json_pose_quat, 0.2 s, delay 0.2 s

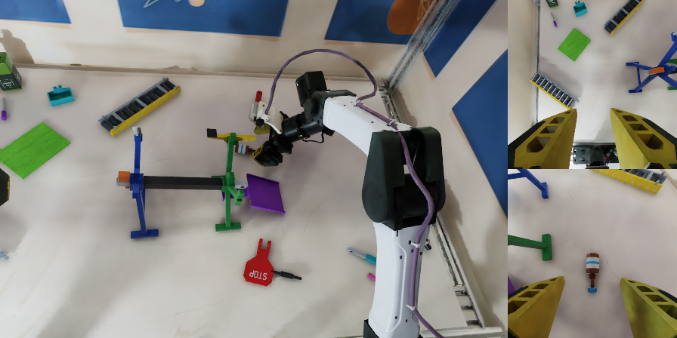R 484 -127 42, 14 69 -71, 98 -19 0, 73. L 254 316 241, 47 0 -88, 0 -100 0, 41. Camera -1 -2 699, 53 -14 -84, -8 -99 12
{"right": {"position": [0.484, -0.127, 0.042], "rotation": [0.240, -0.715, -0.588, -0.292], "gripper": 0.073}, "left": {"position": [0.254, 0.316, 0.241], "rotation": [0.000, -0.970, -0.001, -0.244], "gripper": 0.041}}

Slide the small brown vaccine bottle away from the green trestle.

{"right": {"position": [0.490, -0.110, 0.028], "rotation": [0.238, -0.714, -0.586, -0.299], "gripper": 0.046}, "left": {"gripper": 0.042}}
